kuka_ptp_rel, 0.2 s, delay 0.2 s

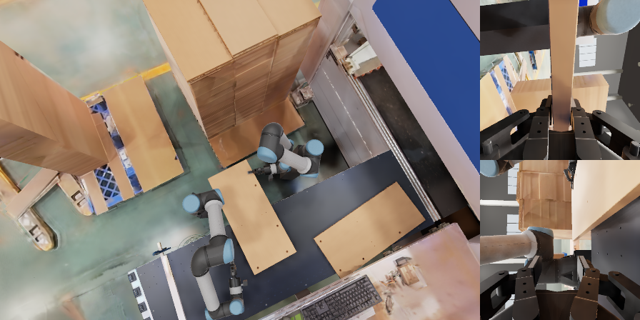R joints -318 -42 74 -38 -83 -91, 437 -360 117, -95 28 -12, 12 0 -99, 45. L joints -187 -42 155 -112 69 96, -54 3 -19, -27 -96 -1, -11 1 99, 18. Camera 196 -194 1941, -18 8 -98, 42 91 0

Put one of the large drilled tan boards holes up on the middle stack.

R: PTP_REL {A1 0.81, A2 -0.02, A3 -0.06, A4 -0.67, A5 0.43, A6 0.01}
R: GRIP(45.0)
L: PTP_REL {A1 -4.07, A2 1.89, A3 -0.15, A4 -1.39, A5 -4.57, A6 0.64}
L: GRIP(0.0)
